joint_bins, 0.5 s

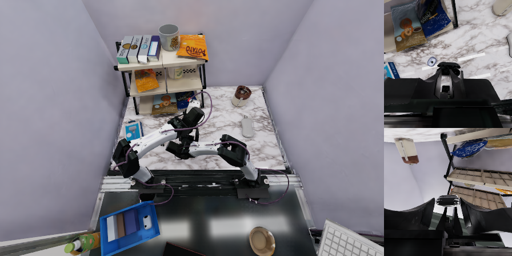R joints 71 123 81 -25 78 -114, 301 49 163, 95 -24 -20, 24 97 -1, 69. L joints -51 88 73 -32 -32 -25, 313 50 204, 79 -11 -61, -19 -98 -7, 17. Camera -166 47 964, 49 0 -87, -1 -100 0

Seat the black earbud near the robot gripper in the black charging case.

128 129 129 126 128 129 67 128 128 128 127 128 128 30
